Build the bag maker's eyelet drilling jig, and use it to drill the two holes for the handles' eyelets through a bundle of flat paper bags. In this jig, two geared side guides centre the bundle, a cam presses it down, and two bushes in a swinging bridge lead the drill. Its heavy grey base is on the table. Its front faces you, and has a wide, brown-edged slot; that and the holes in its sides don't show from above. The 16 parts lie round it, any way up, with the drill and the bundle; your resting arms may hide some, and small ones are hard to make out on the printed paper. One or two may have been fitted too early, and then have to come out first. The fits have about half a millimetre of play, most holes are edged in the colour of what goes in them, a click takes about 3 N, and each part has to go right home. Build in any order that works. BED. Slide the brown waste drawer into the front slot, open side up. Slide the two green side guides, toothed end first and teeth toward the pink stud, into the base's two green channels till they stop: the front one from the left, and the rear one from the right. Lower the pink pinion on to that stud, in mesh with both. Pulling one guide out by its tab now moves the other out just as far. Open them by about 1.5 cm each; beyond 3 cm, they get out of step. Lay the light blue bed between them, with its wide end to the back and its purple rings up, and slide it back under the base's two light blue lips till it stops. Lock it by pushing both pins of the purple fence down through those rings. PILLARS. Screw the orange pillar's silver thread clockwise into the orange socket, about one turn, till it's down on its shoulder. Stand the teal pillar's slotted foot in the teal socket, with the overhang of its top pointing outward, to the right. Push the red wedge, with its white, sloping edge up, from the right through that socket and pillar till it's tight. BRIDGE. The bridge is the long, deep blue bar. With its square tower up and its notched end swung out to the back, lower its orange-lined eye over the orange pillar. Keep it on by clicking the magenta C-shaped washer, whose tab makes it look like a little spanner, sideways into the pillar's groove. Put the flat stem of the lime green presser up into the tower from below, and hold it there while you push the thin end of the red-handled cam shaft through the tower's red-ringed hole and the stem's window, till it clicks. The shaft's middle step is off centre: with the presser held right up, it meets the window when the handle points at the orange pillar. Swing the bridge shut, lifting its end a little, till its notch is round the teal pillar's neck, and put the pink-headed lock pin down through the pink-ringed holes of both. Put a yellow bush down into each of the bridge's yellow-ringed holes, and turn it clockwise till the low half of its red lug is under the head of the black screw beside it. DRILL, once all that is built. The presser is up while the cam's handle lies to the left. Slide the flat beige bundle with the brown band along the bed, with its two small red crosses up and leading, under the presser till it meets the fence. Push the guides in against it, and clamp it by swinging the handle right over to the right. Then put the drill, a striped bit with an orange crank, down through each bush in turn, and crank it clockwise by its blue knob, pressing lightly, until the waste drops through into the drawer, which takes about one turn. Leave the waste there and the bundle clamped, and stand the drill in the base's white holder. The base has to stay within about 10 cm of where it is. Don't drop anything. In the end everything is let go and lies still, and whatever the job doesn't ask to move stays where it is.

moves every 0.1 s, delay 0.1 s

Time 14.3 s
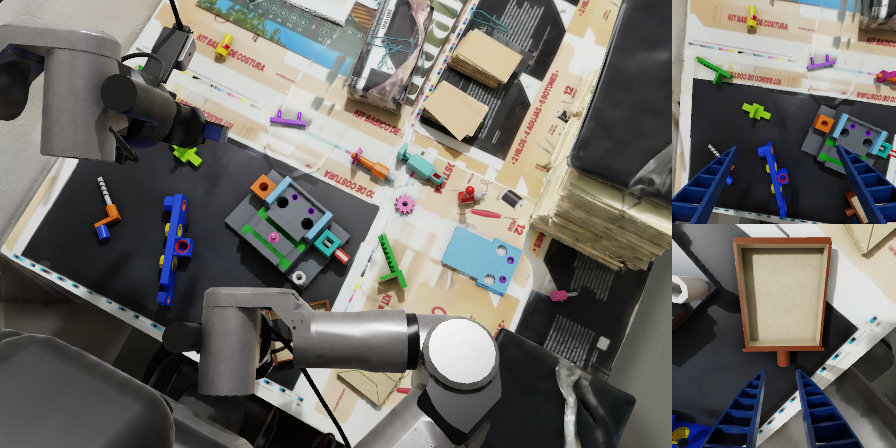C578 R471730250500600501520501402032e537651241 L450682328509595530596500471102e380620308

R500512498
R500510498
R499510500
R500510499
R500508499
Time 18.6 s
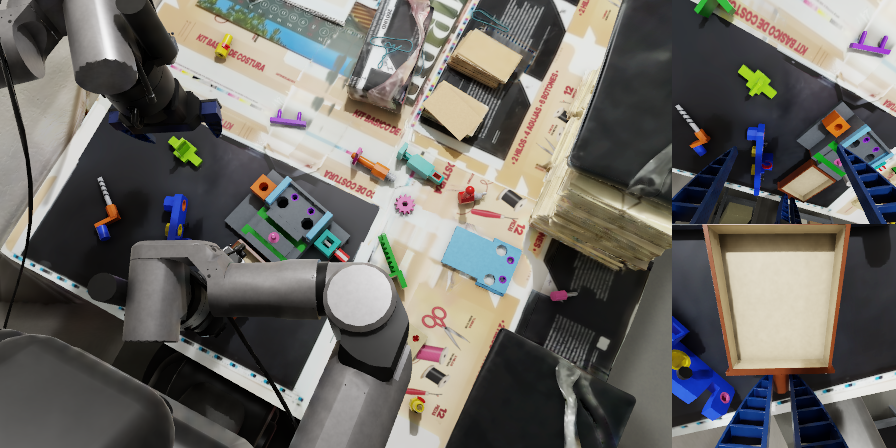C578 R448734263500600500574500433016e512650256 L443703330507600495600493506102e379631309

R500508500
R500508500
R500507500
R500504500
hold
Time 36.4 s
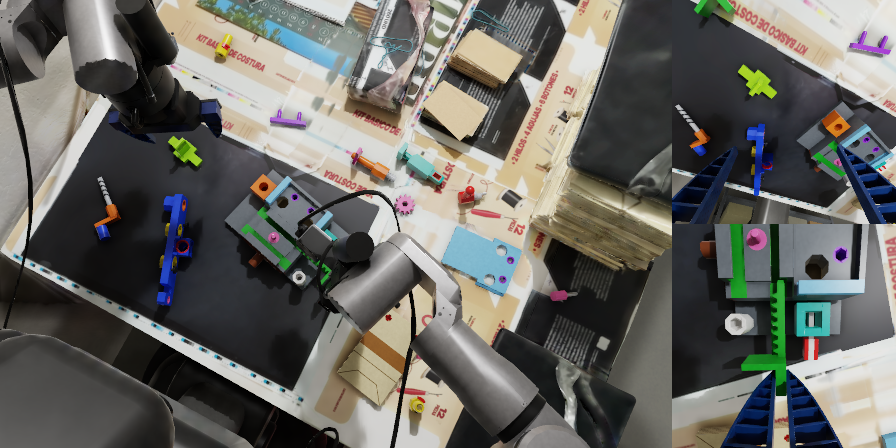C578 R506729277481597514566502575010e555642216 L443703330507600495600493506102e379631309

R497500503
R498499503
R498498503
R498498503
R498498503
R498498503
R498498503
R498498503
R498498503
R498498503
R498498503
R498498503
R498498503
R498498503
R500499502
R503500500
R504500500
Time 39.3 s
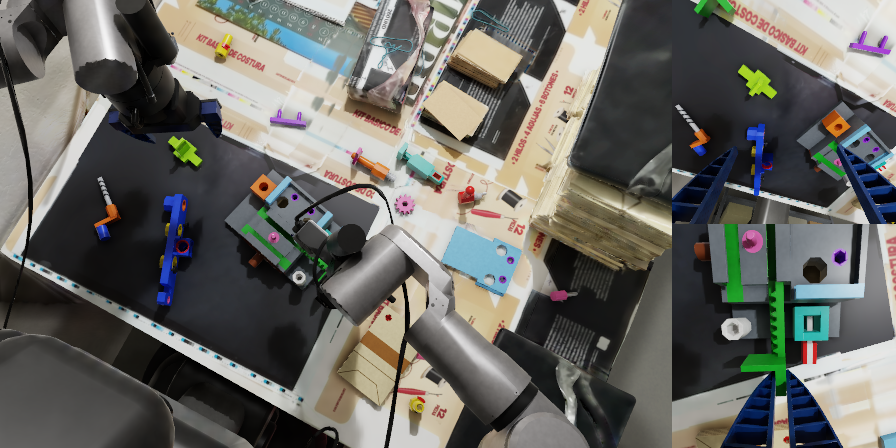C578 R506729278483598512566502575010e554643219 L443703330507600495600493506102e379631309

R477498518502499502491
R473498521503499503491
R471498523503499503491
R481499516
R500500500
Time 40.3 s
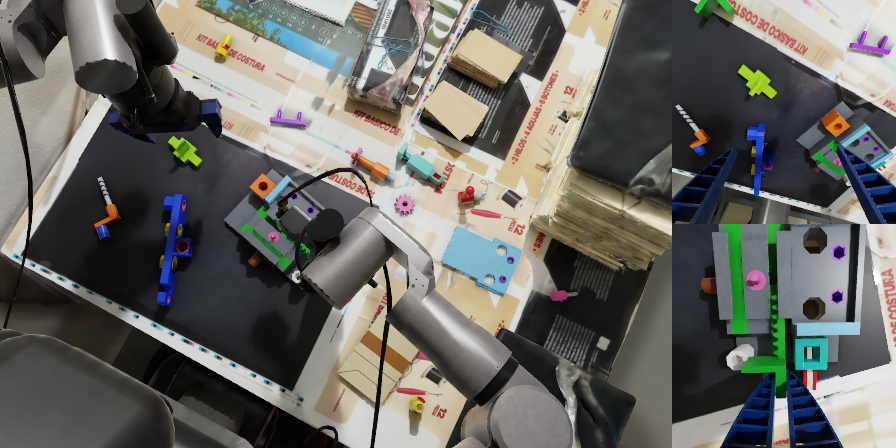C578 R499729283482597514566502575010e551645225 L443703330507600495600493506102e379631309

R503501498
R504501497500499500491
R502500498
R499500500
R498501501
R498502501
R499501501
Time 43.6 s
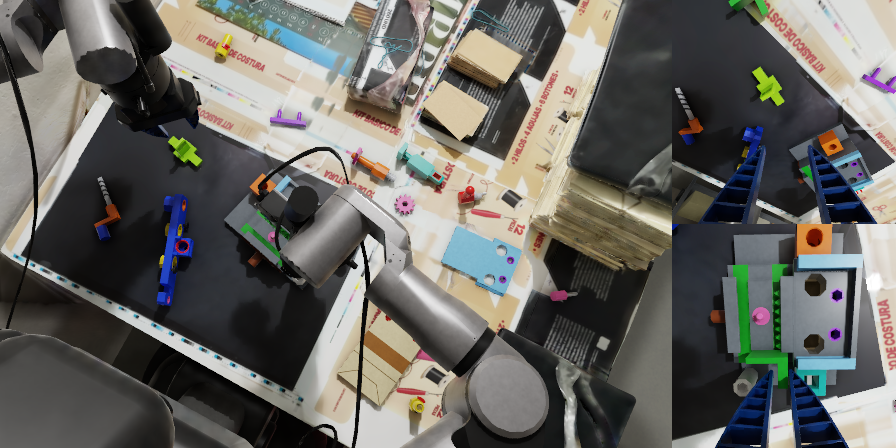C578 R492725289481597513566503575016e547645232 L439705335506600495594496535036e378631309

R522477496500507504500 L494505507500487501493
R524482494500509505500 L494504508499487501500
R529483492499511507500 L494504509499485501500
R528487494499510506500 L495505506499488501500
R528488495499511507500 L495505507500488501500
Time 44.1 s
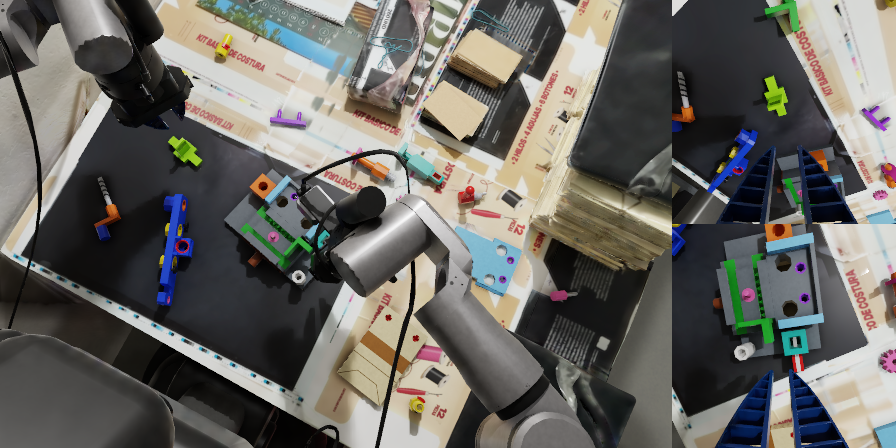C578 R504715285474595515576511564016e554639220 L436707339505600496582498557023e378632309

R529487492498512508500 L494505508500485502500
R528489495499511506500 L495504507500488501500
R527489495499510506500 L495505507499488501500
R530487493498511508500 L494505508499485501500
R529489495498510506500 L494505506499488501500
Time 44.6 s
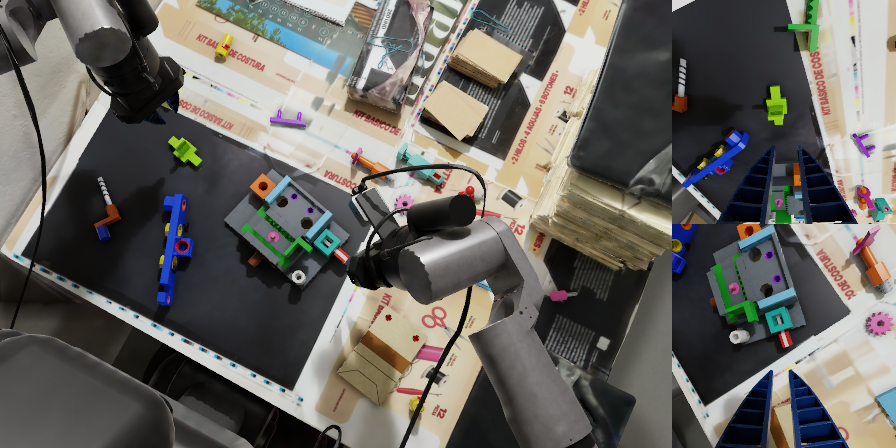C578 R516710282464592517584524549016e558636209 L433709343504600497566500575023e378633309

R528489493497510506500e503501484 L495505506500489501500
R529487492497511508500e503501484 L494505508500485501500
R527490494498510506500 L495504507500488501500
R528490493497510506500 L495505507500488501500e502508501
R530487492496510509500 L495506508499485501500e502508501
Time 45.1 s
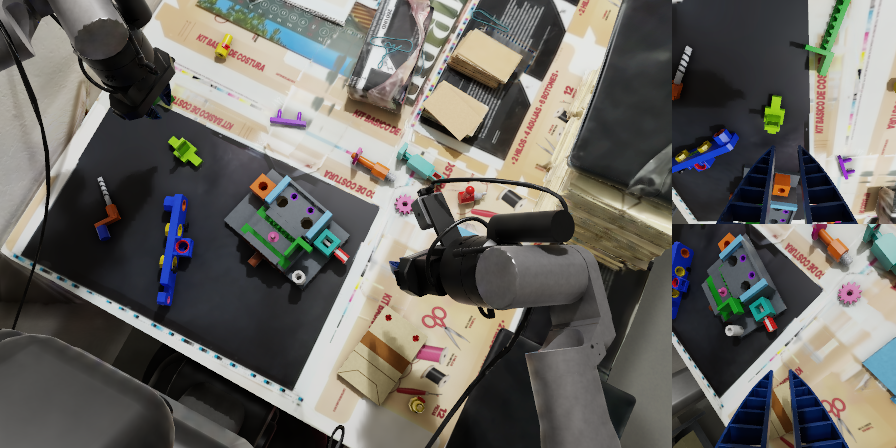C578 R529704278456588520587536532016e559635201 L430710347503600497546501589023e378633309

R529489494497509506500 L496505506499488501500
R527489494497510506500 L496504506500488501500
R529486492496510509500 L494505507500486501500
R528489494496509507500 L495504507500488501500
R513495499498505503500 L494505508500487501500
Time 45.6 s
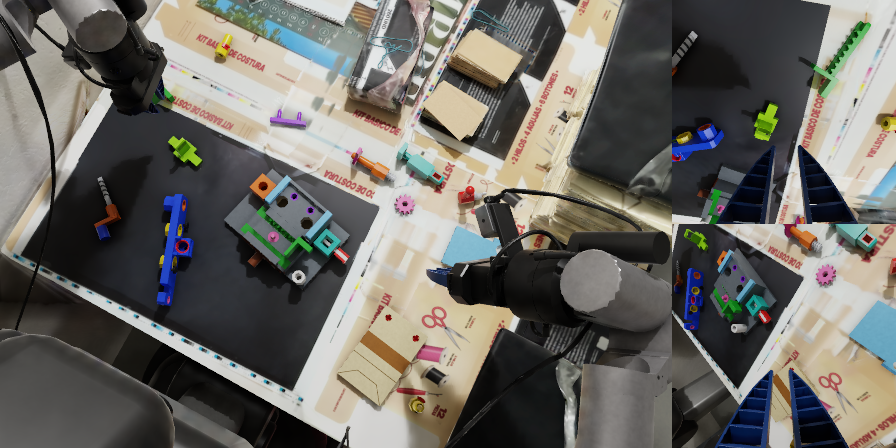C578 R544699274448583521585550514016e560634200 L428713351502600498523502597023e378636310

R501497502 L494506509500483501500
R499498501 L492507511500481502500
R499498501 L492507511500481502500
R499498501 L492506511500481501500
R499498501 L492506511500481501500
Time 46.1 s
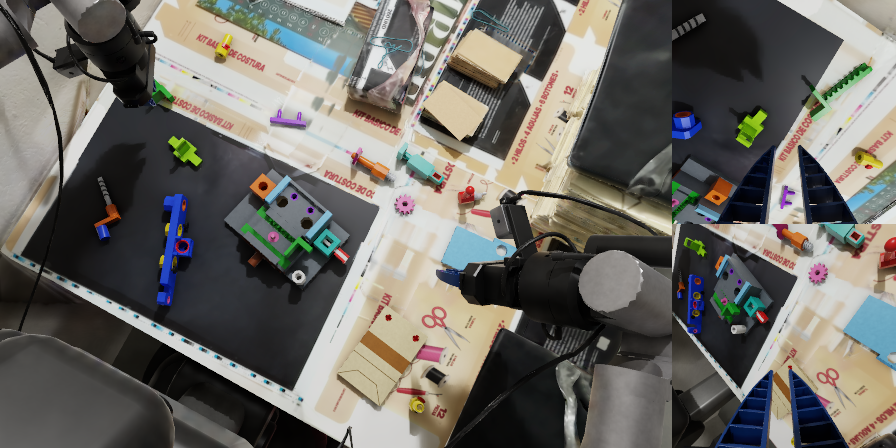C578 R545698274447582522585552511016e560634200 L424715356501600498491502600023e380637310

L492507511500480501500
L493507511500480501500
L492507511500481501500
L492508511500481501500
L492509511501481502500
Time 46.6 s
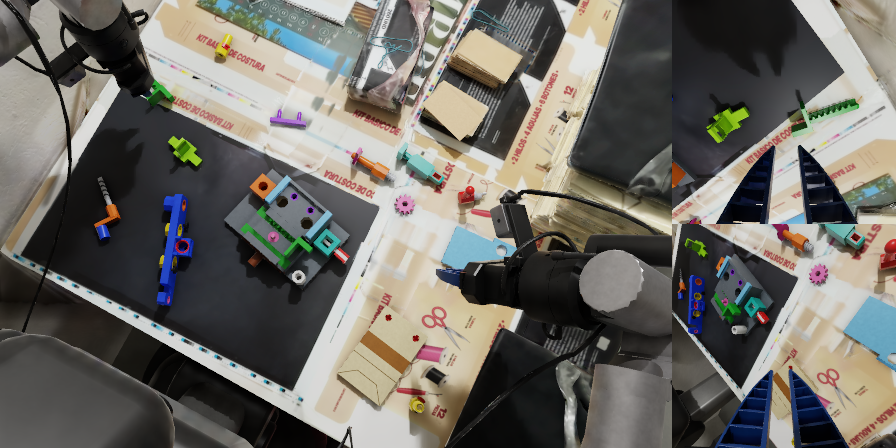C578 R545698274447582522585552512016e560634200 L420718362500600498457501590023e383639310

L493509510501482502500
L496506505500489501500
L497507503500494500500e503509500
L498508502500495500500
L499509501500495500500
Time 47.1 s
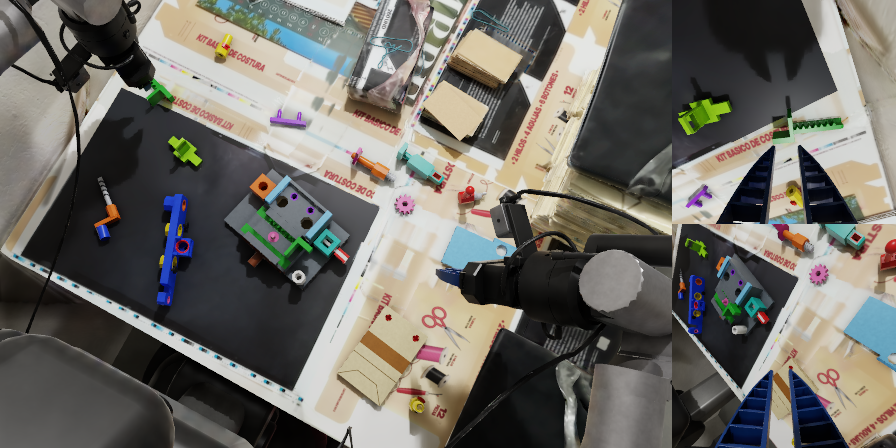C578 R545698274447582522585552512016e560634200 L417721366498600499438499578023e386642311

L500508502500496500500
L500507502500496500500
L499507502500496500500
L499508502500496500500
L499505500
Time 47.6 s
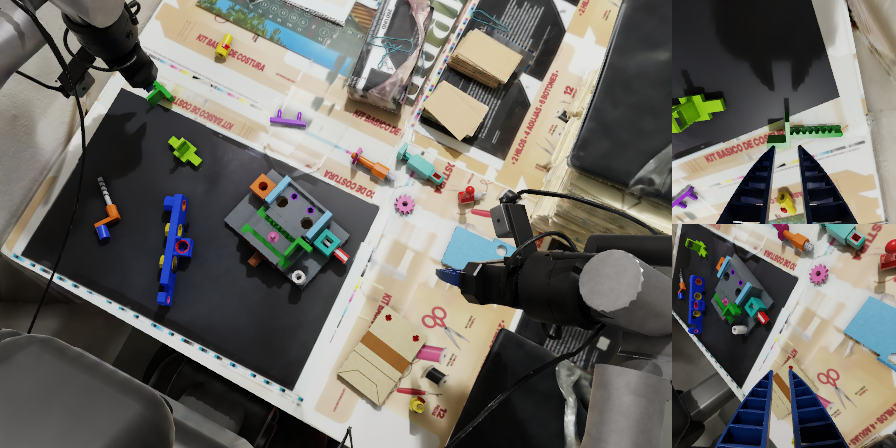C578 R545698274447582522585552512016e560634200 L416725367498600499432499573023e387644311

L500502499
hold
hold
hold
L499511500
L498519499
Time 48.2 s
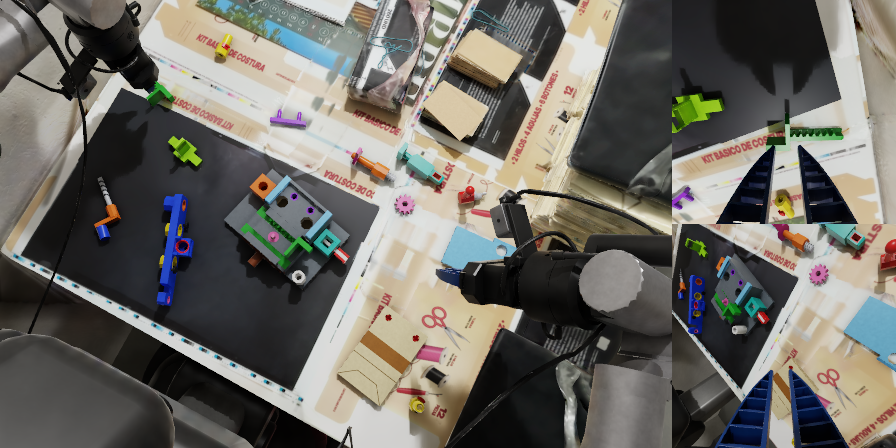C578 R545698274447582522585552512016e560634200 L416726367498600499431499572023e387645311

L498521497
L499513499
L500510499
L501510500
L501510499
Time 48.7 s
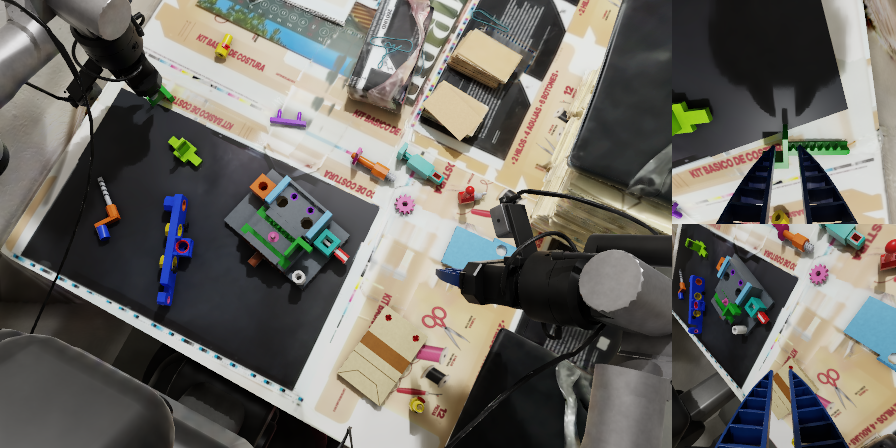C578 R545698274447582522585552512016e560634200 L415733367498600499430499572023e388648310

L501509499
L500509499
L500507499
L500506499
L501506500
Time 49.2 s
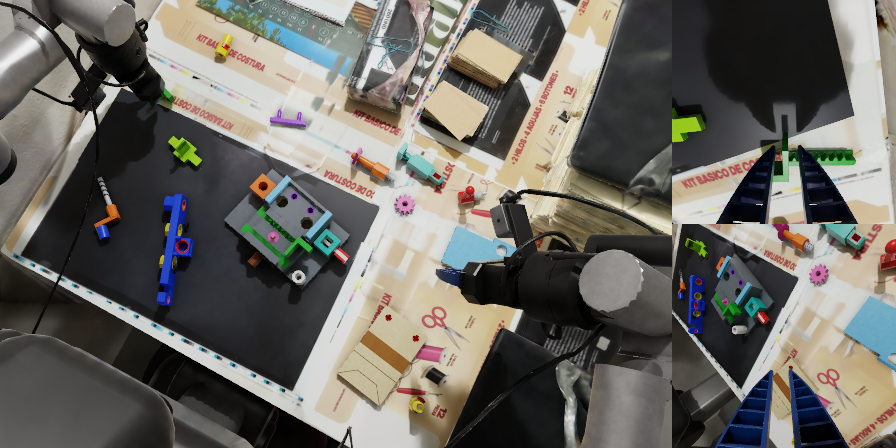C578 R545698274447582522585552512016e560634200 L415737366498600499430499572023e390650310

L501505500500500500478
L501502499500500500478
L501501499500500500490
hold
hold
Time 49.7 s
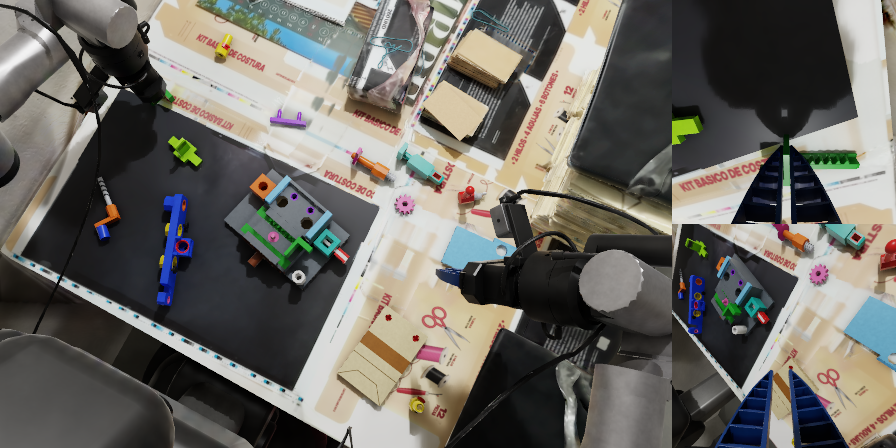C578 R545698274447582522585552512016e560634200 L415738366498600499430499572006e390651310

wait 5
L500491500
L500481500
L503467497500507499496
L507461494500514499496
L509465492500518499496
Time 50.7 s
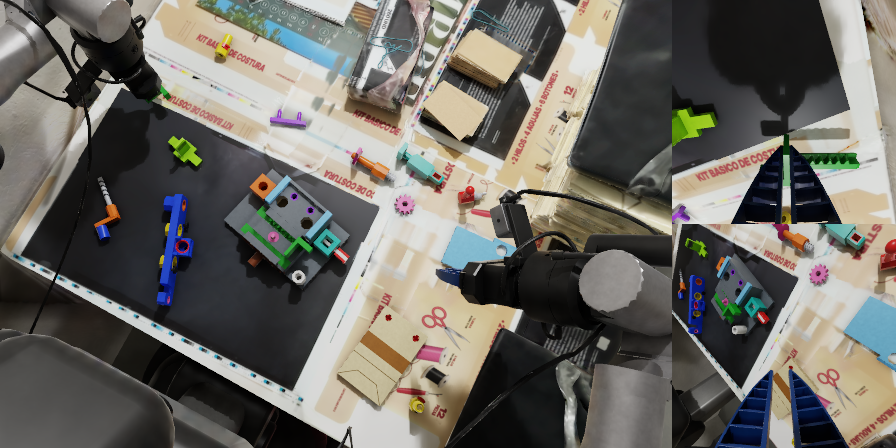C578 R545698274447582522585552512016e560634200 L416730365498600499435500576006e386647310

L510472490500519499496
L510479489500519499496
L510483489501520499496
L510486489501520499496
L509488489500520500496
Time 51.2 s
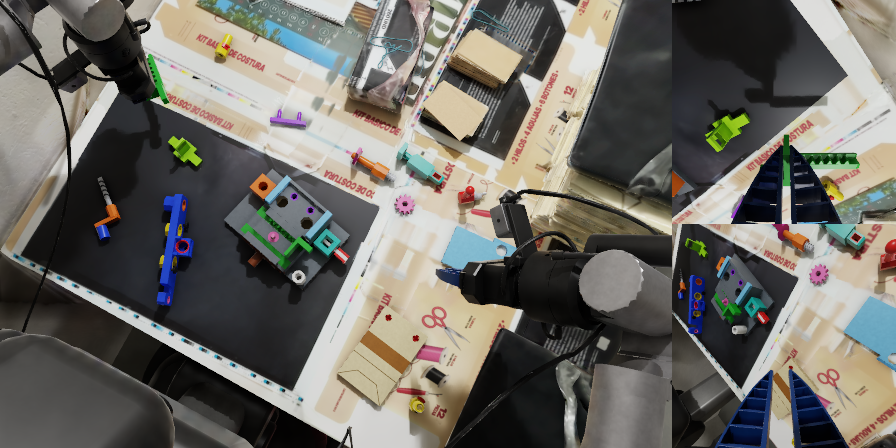C578 R545698274447582522585552512016e560634200 L420720359499600499465500594006e381641310

L509491489500519500496
L510492489500519499496
L509493490500520499496
L509494489500520499496e496503499
L509496489500519499496e497504499
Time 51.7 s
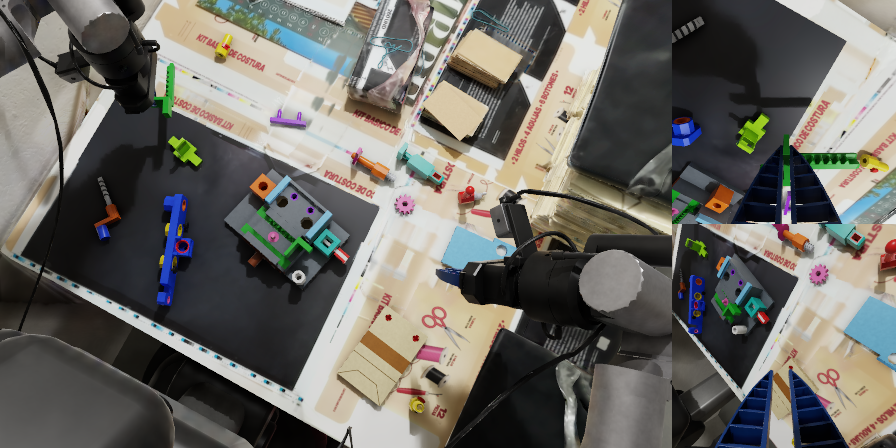C578 R545698274447582522585552512016e560634200 L424717353499600499500501600006e379639310

L510498488500519499496
L509498489501520500496
L509497489501520500496
L508498489500519500496
L508498489500519500496
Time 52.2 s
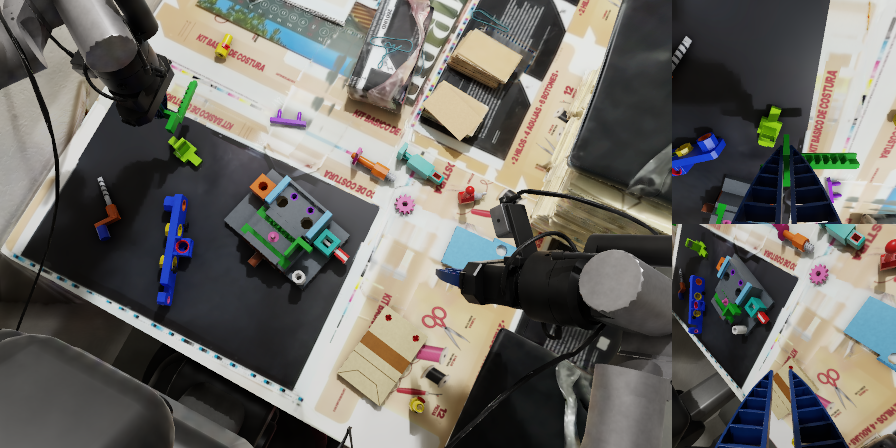C578 R545698274447582522585552512016e560634200 L429716347500600500535500594006e378640309

L509498489500520500496
L509498489500520500496
L509498488501520500496
L509498488501520500496
L509498489500520499496
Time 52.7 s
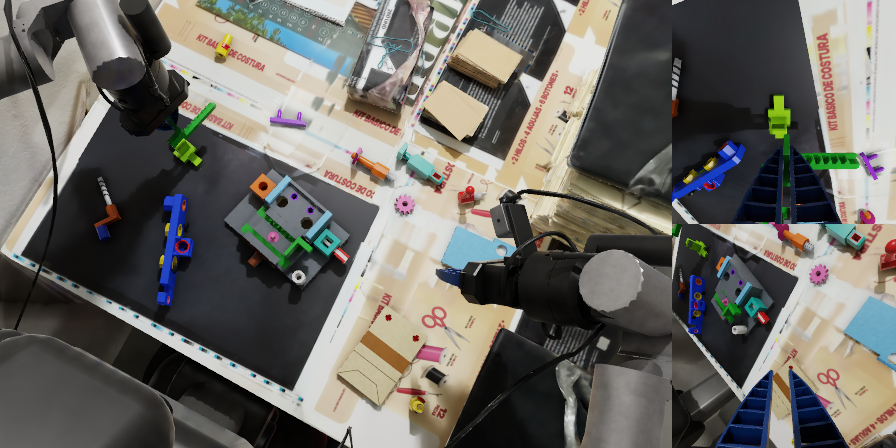C578 R545698274447582522585552512016e560634200 L433716341500600500566500575006e378640309

L509498490500519500496
L510498488500519500496
L510498488501520500496
L509498488501520500496
L510498488500520500496
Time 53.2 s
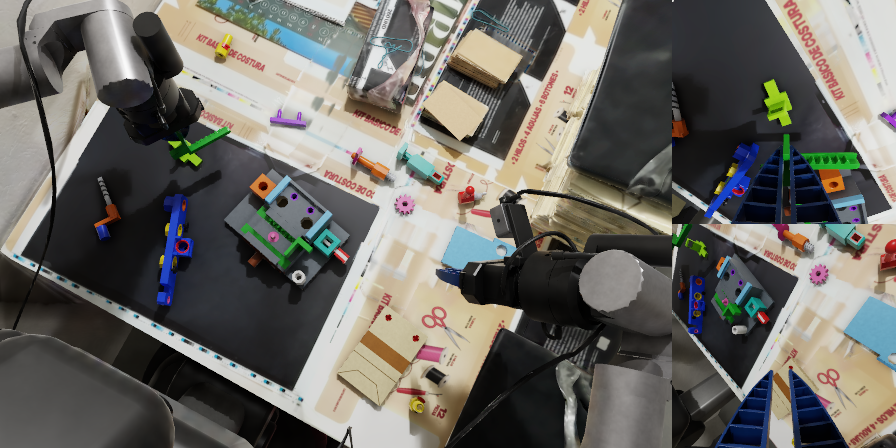C578 R545698274447582522585552512016e560634200 L437716335500600501588500548006e379640310

L510498489500520500496
L510498489501520500496
L509499488501520500496
L509499488500520500496
L509499489500520500496
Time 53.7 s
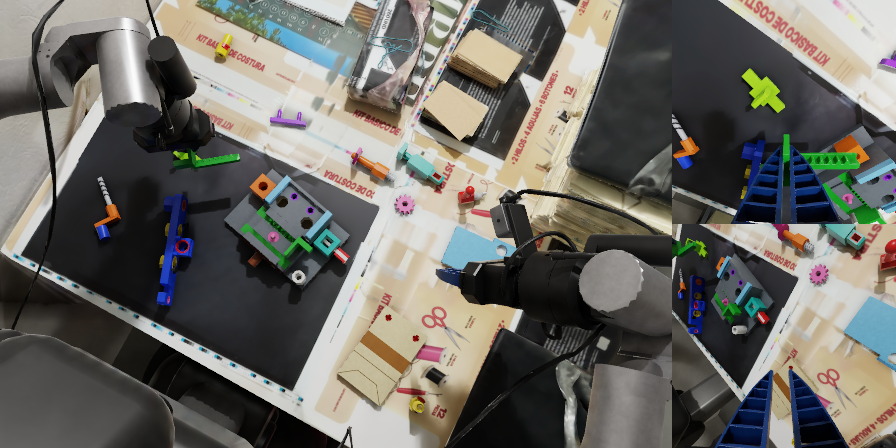C578 R545698274447582522585552512016e560634200 L442716329500600501599499514006e381640310

L510498489501520500496
L510499488501520500496
L510500488500520500496
L509500488500519500496
L509500489501519500496
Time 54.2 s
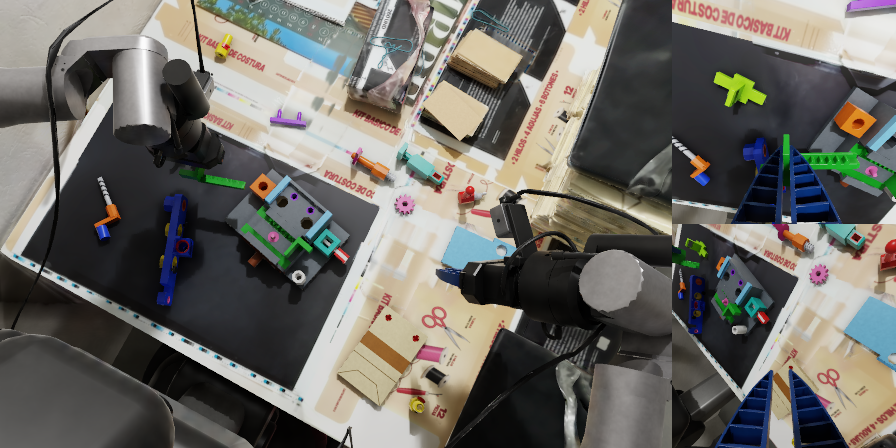C578 R545698274447582522585552512016e560634200 L446717323501600501598499478006e383641310

L509502489501520500496
L509503488501520500496
L510505488501520500496
L510506488500520500496
L507511492500513500496
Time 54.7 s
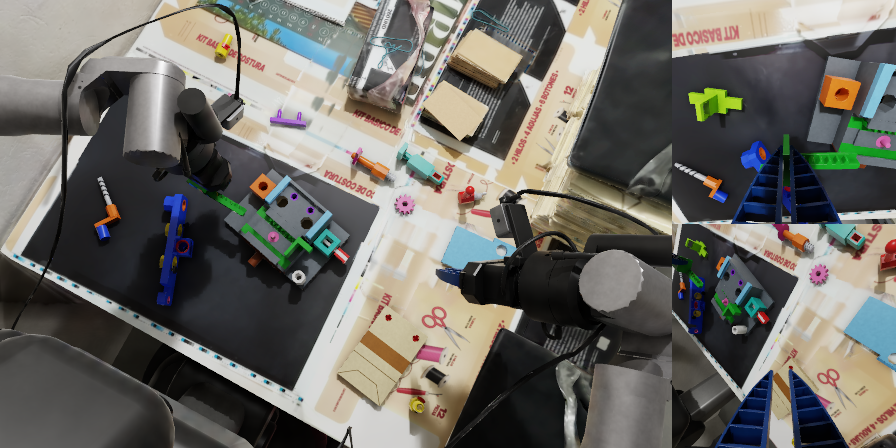C578 R545698274447582522585552512016e560634200 L451719318501600501584500445006e386642311

L503513497501506500496
L501513498500504500496
L501509498500504500496e501510499
L501507499
L502506498500502500496
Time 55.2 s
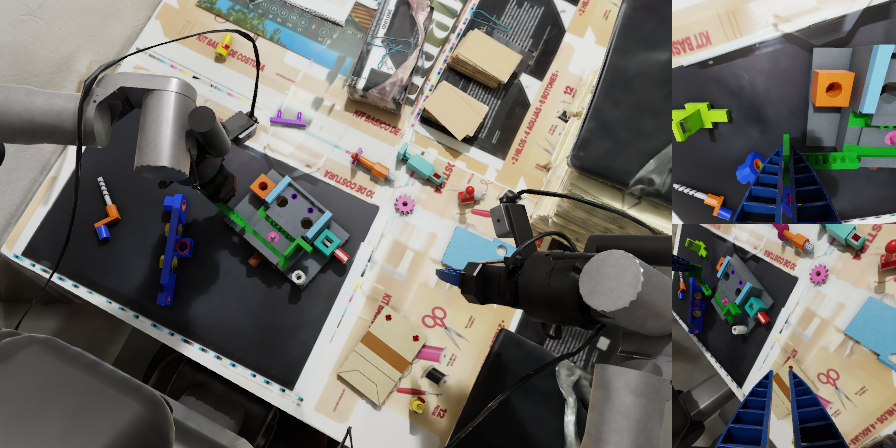C578 R545698274447582522585552512016e560634200 L452725316501600502577500436006e388646310

L502506499
L501507499500502500496
L501506499
L501503500
hold
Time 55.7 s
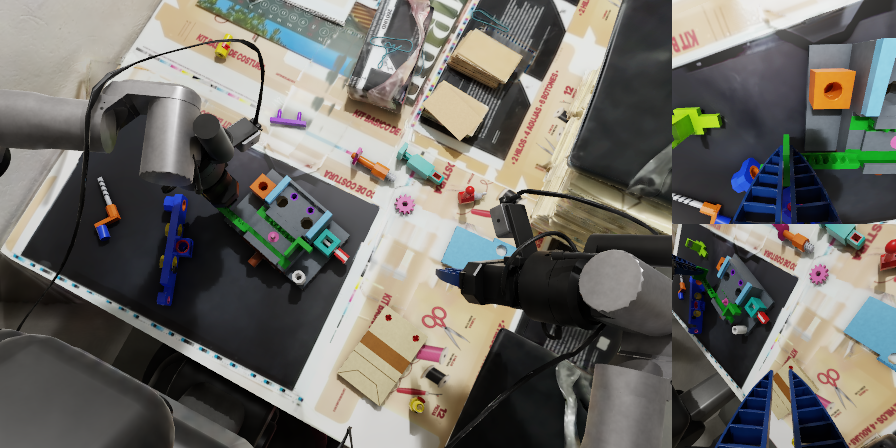C578 R545698274447582522585552512016e560634200 L453728315502600501575500434006e389648310

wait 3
L501500500
L502502499500500499496
L503501498
L503501497
L503500496
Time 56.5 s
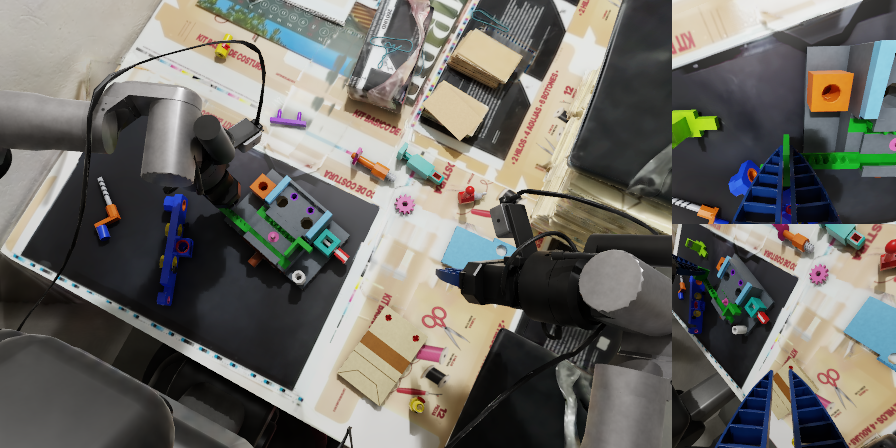C578 R545698274447582522585552512016e560634200 L453729315502600501575499434006e389648310

L503500497
L502500498
hold
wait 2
L505500496
L510500492
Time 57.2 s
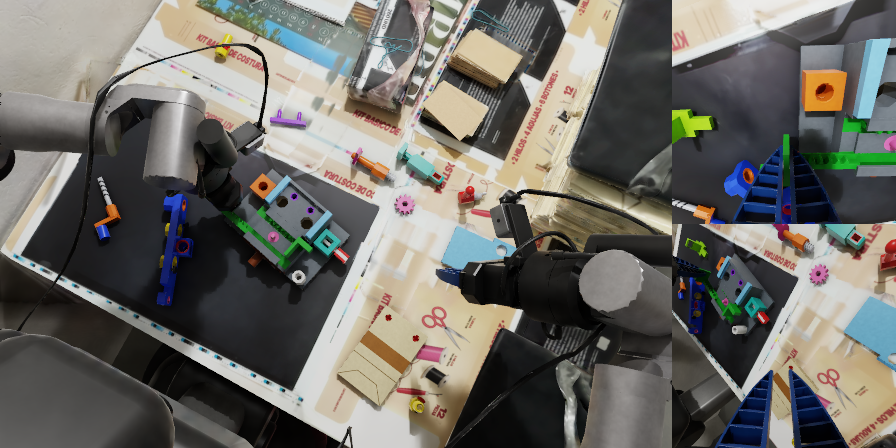C578 R545698274447582522585552512016e560634200 L454729313502600501575499434006e390649310

L512500490
L511500490
L511500490
L511500490
L511500490
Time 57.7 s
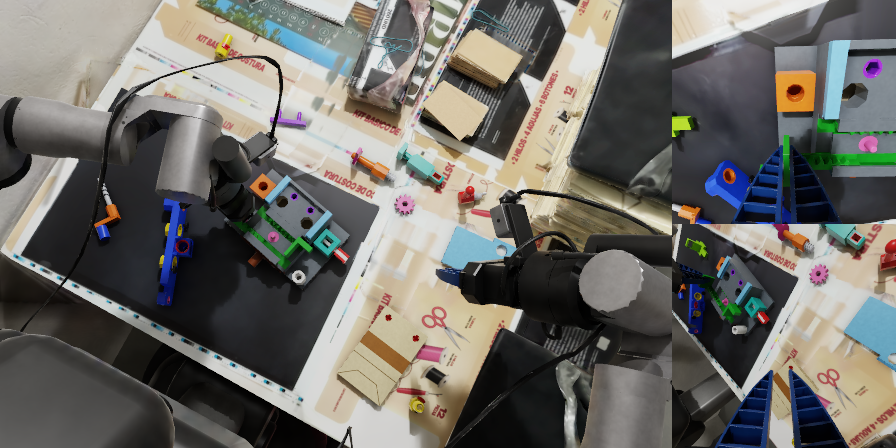C578 R545698274447582522585552512016e560634200 L460729309502600501575499434006e395650310

L512500490
L511500490
L510500491
L507500494
L506500495
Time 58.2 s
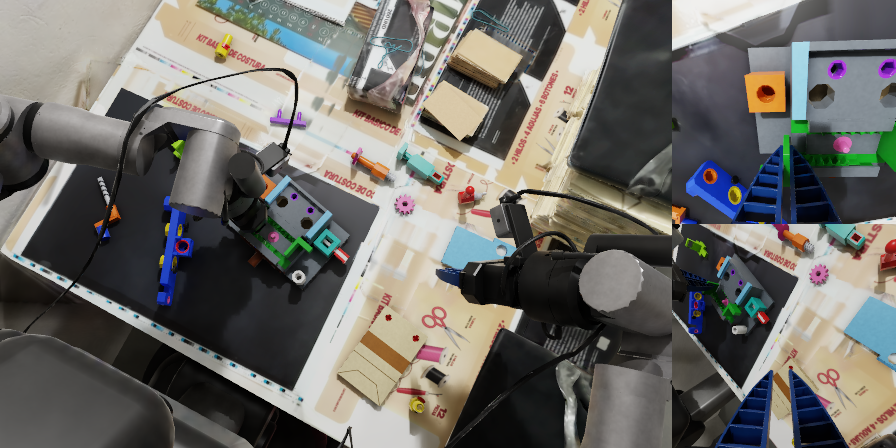C578 R545698274447582522585552512016e560634200 L465729304502600502575499434006e400651309

L506500495
L506500494
L506500494
L505500495
L504500496
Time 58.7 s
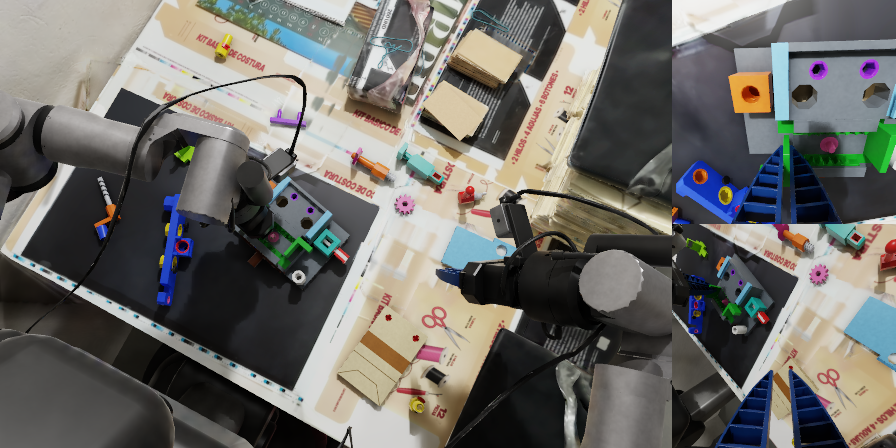C578 R545698274447582522585552512016e560634200 L468729302502600502575499434006e403651309

L503500497
L501500498
hold
hold
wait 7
R497508510498505495540 L500500500500500500516
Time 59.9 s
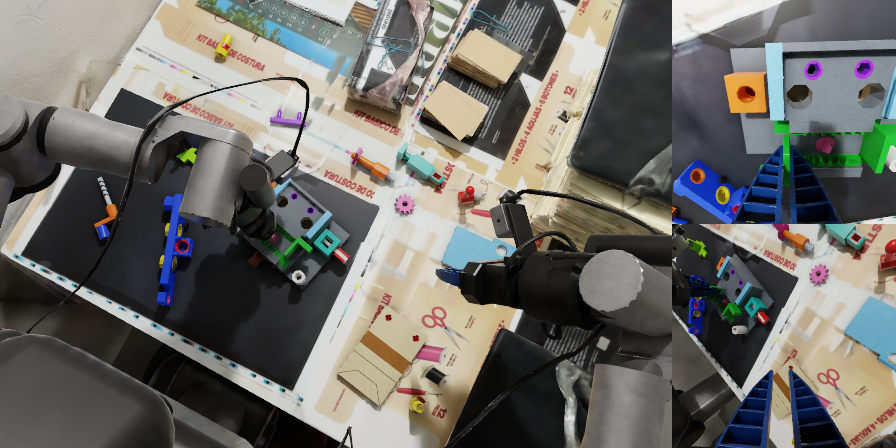C578 R545698274447582522585552512016e560634201 L468729301502600502575500434006e404651309

R494517520495511490540 L500500500500500500516
R490519525494512489527 L499491500500500500512
R489519525495511489508 L498483502
R490518524496511489500 L493474511500494500500
R490517522497511490500 L487471517500489500500
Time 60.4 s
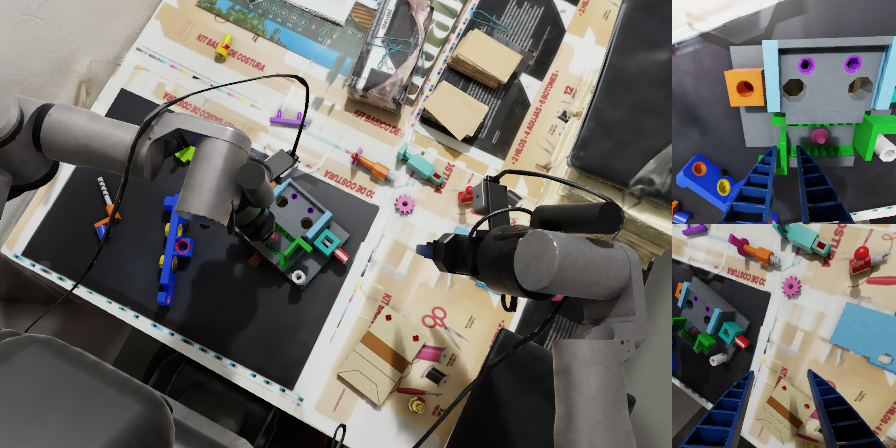C578 R543706284467592523593536489055e559634206 L468725301502600500576498435020e403649309

R492512516498507494500 L488478516500491499500
R492513517498508493500 L486483518500489499500
R494517521497512490500 L480484523499484499500
R491511515498506494500 L485489518499489500500
R492511516499507494500 L485490518499488500500
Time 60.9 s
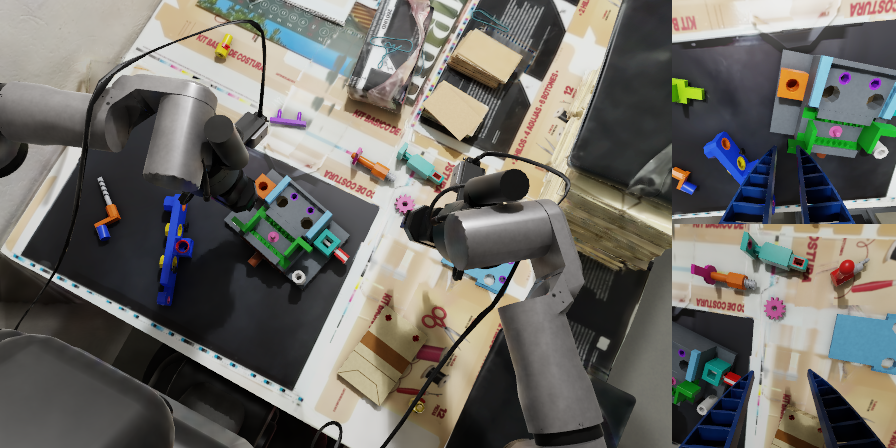C578 R540713294485596523593521470055e556636215 L461715309504600499588496452020e394643311

R496516521499513490500 L481488522498484500500
R489521525499513489500 L476485530499481500500
R489521526499512489500 L476485528498481500500e477485499
R492524521499510491500 L478487525498483500500e480486498
R495524517500507493500 L482489522499486500500
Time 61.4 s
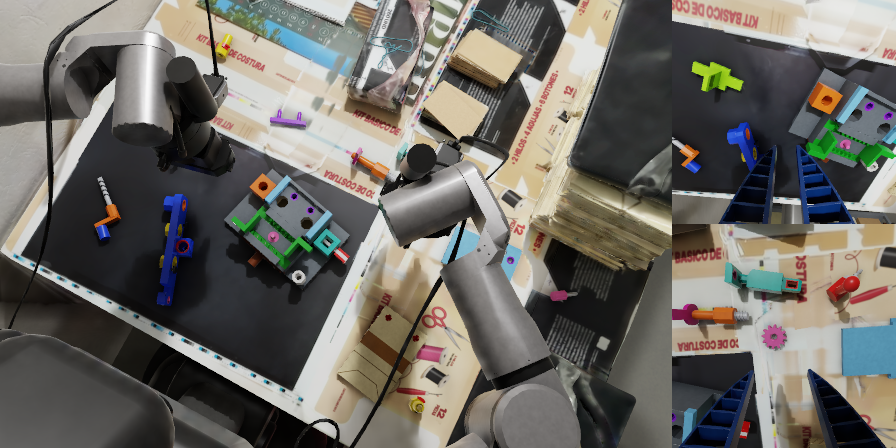C578 R537722305507597523586505450055e550640228 L452709319505600497598494479020e386639311

R499521512500506495500 L486491517499489500500
R499514508500504497500 L489493512500492500500
R500506504e495509505 L490494511500493500500
R501502501e498506501 L490495510499493500500
R500502499 L491495510499493500500
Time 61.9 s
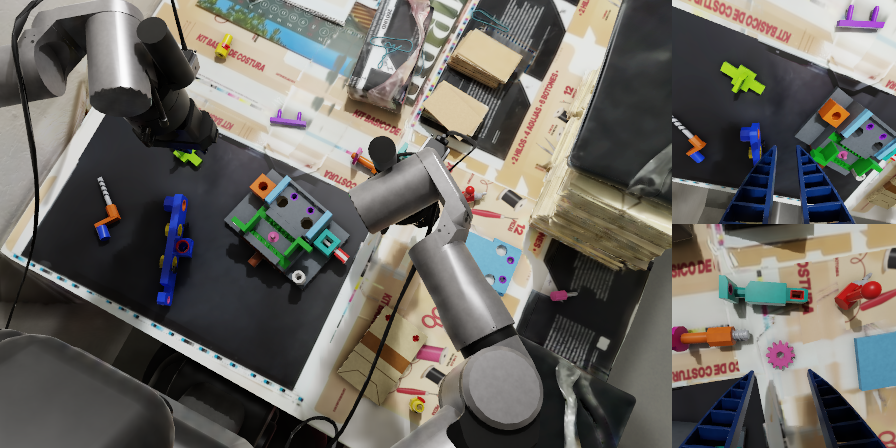C578 R536729310515596522583500444055e545644235 L447705326507600496600493495020e381636310

R500502499 L492496508500495501500
L493497507500496501500
L493496507500496500500
L493496508500495500500e496492499
L493496508499495500500e497491499
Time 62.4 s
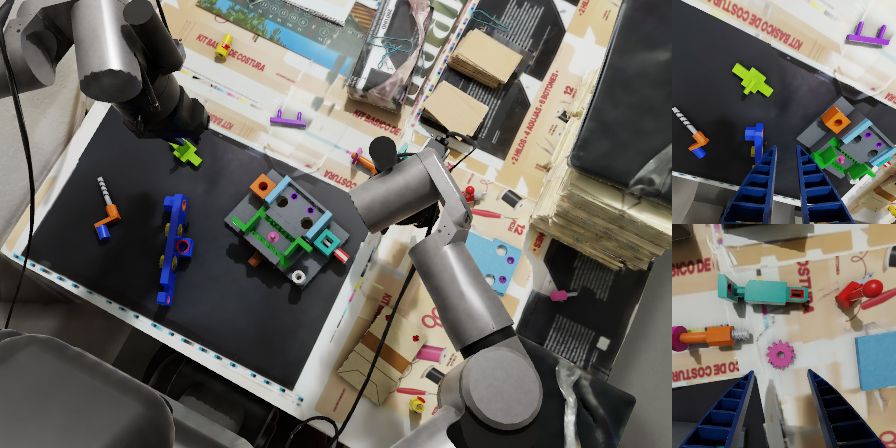C578 R536729310515596522583500444055e545645235 L444703329507600495600493503020e379635310

L495498506500497501500
L496499504
L498499502
L498499501
L498500501
L498500502
L498500502
hold
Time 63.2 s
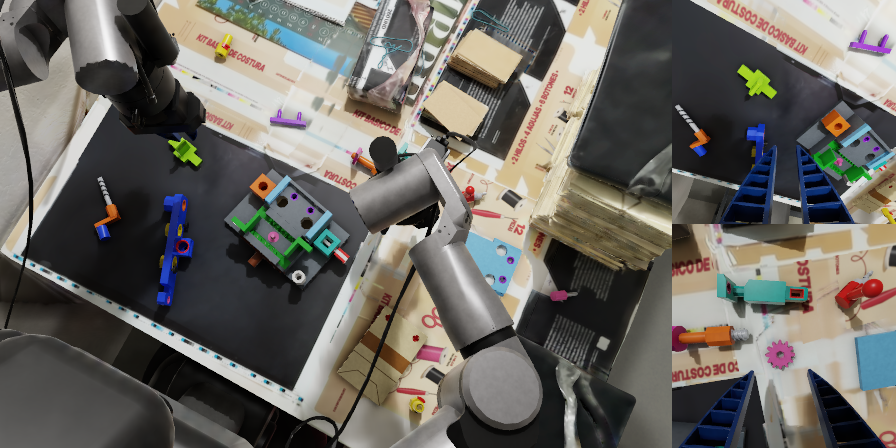C578 R536729310515596522583500444055e544645235 L443703330507600495600493506020e379633310

hold
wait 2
R502509502
R503517504499501500500
R503520503
R501513502
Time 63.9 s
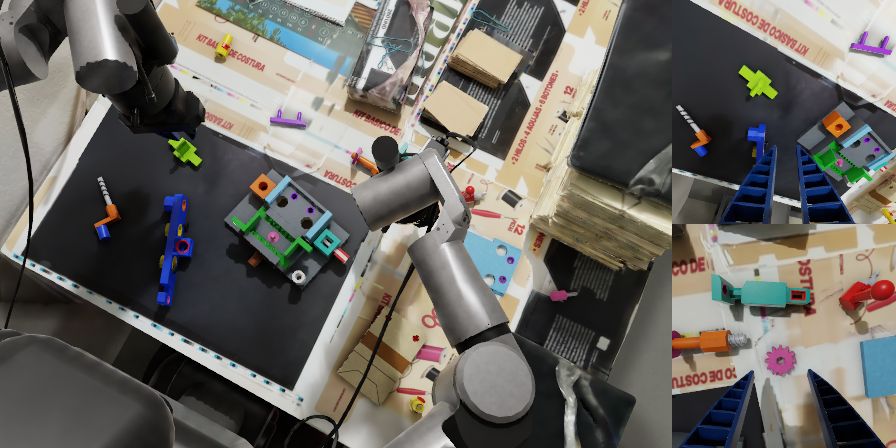C578 R537733311515597521582500443055e543647236 L442703330507600495600494506020e379633310

R502510501
R502509502
R502510501
R501509501
R502508500
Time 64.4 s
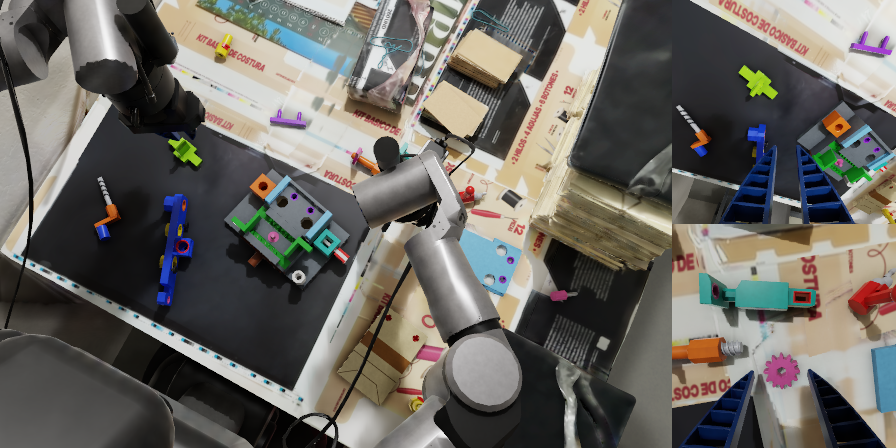C578 R537738312515597521582500443055e541650238 L442703330507600495600494506020e379633310

R501506500
R501506500
R501506501
R502504500499500500471
R501502500500500500471
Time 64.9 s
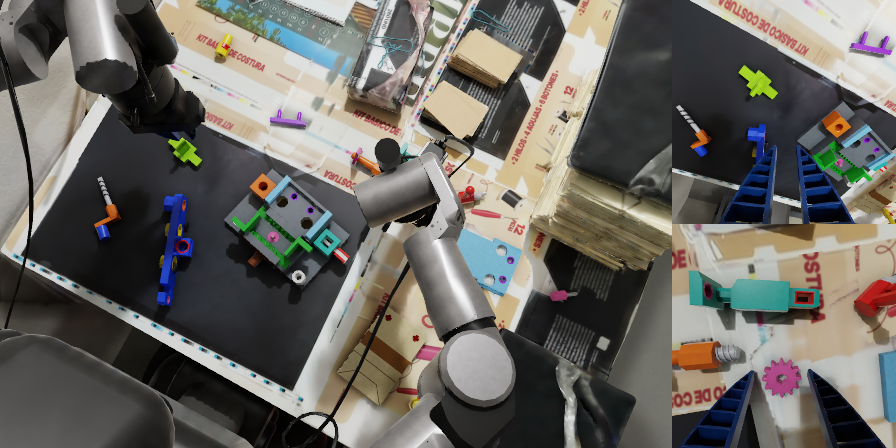C578 R538741313515597521582500443050e540651238 L442703330507600495600494506020e379633310

R500501500500500500482
R500500499500500500487
R501500499500500500487
R501500499500500500487
hold
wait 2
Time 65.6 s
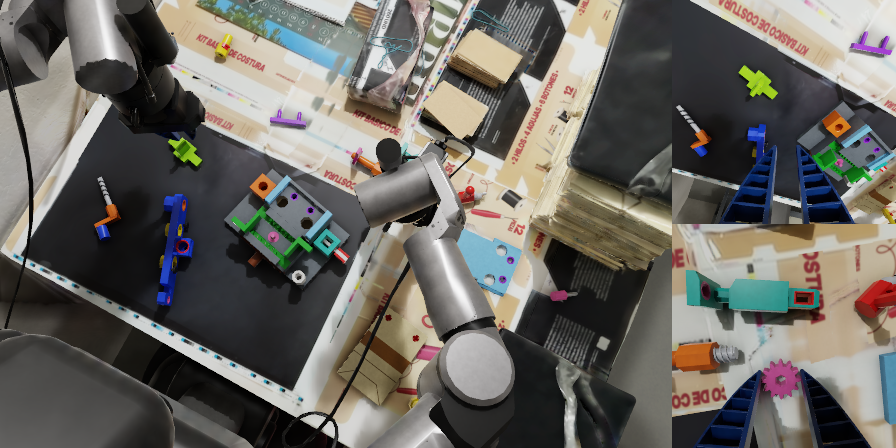C578 R538741313515597521582500443040e540651238 L442703330507600495600494506020e379633310

hold
R500490500
R500481500
R493463500
R485451499501501500490
R470453497501501500490
R460461493501502500490
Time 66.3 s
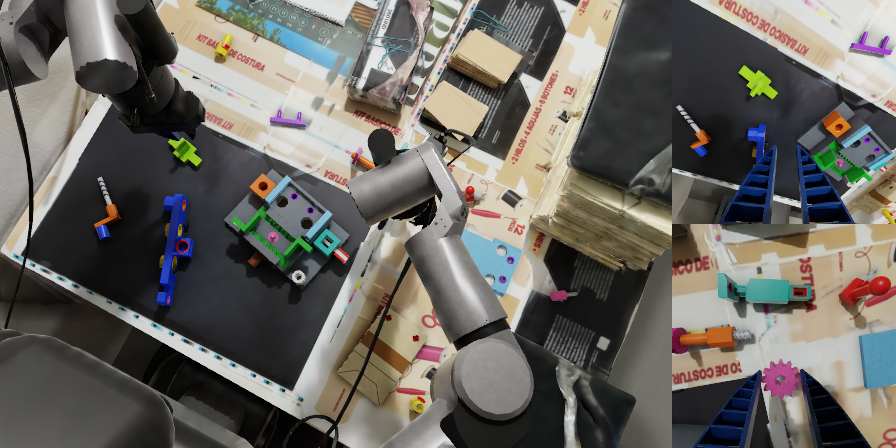C578 R534728310515597519581499441040e543645237 L442703330507600495600494506020e379633310

R457477491
R462487492501500499490
R464493492501501499490
R475495495e494505505
R476497495e493507506
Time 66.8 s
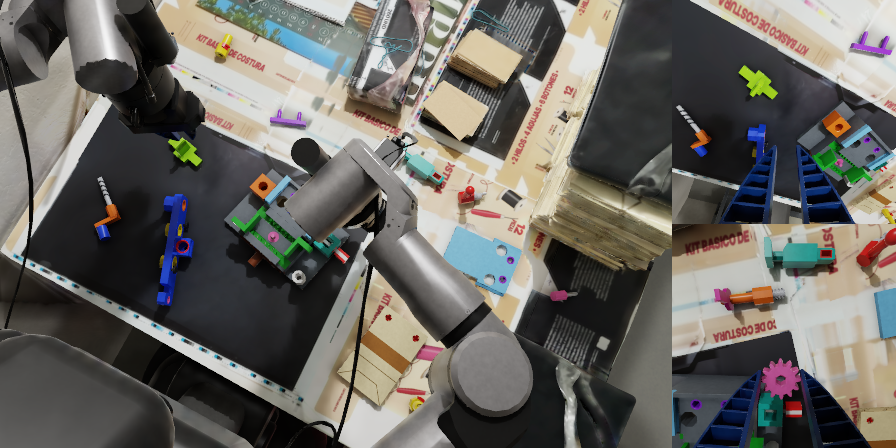C578 R516719306516597520579499439040e541641240 L442703330507600495600494506020e379633310

R470499492500501500490
R461500490500501501490
R476498495
R476498495
R471498492500501499490
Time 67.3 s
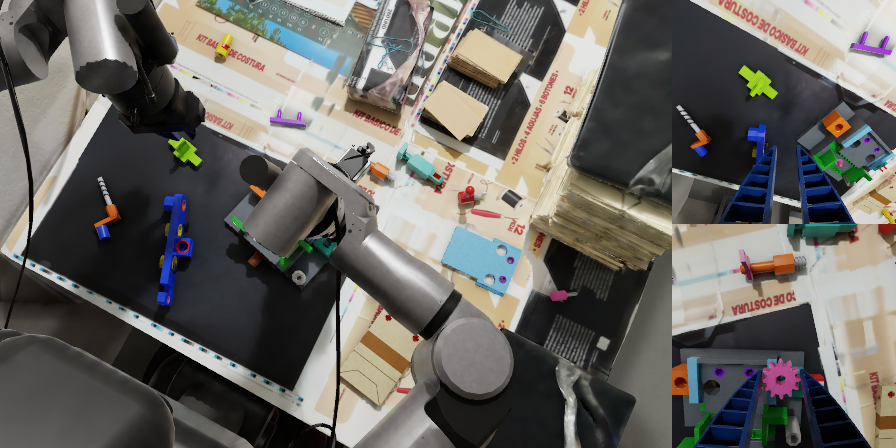C578 R503719302516597520578500437040e537644244 L442703330507600495600494506020e379633310

R462499490500501499490
R476499495
R476499495
R472499493501501500490e484493512
R467499492e482491514
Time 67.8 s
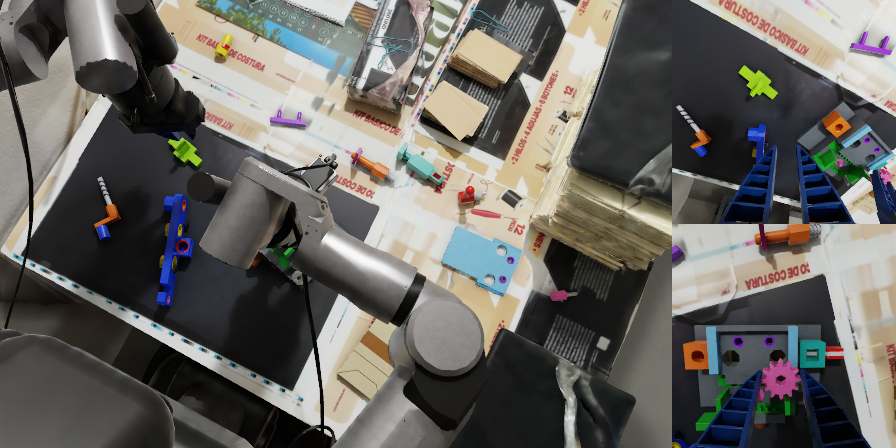C578 R489719298517597519576499435040e530645249 L442703330507600495600494506020e379633310

R477498495501500499490
R485505497
R491511498
R493513498
R494512498e494499503
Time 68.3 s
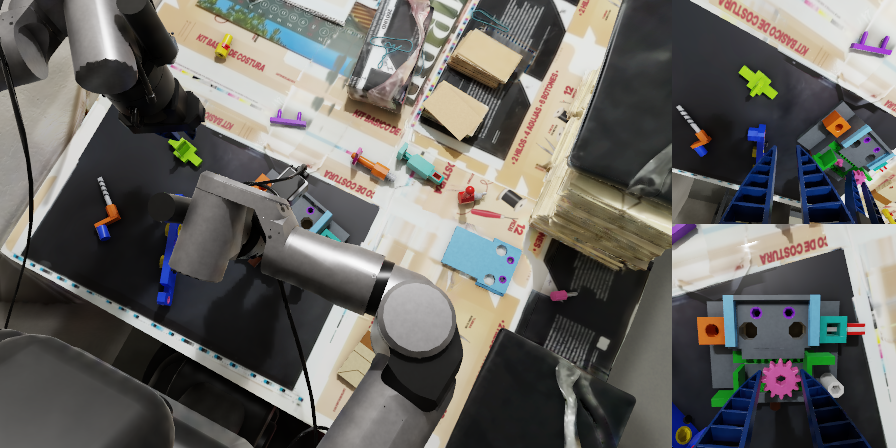C578 R480722296517596520576500435040e524644252 L442703330507600495600494506020e379633310

R495509499e495497503
R497506501
R496505501
R496506500
R496507499
